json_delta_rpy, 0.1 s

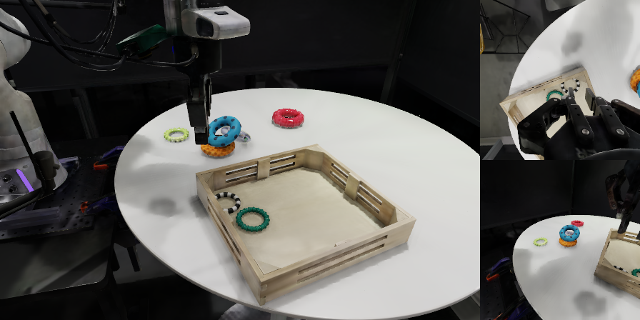R 417 -244 156, -1 -7 -100, 20 98 -7, 26. Camera 376 -760 434, 18 82 -54, 98 -20 1

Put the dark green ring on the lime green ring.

{"arm": {"position": {"x": 8.3, "y": -11.0, "z": -6.3}, "rotation": {"roll": 0.4, "pitch": 0.0, "yaw": 0.1}}}
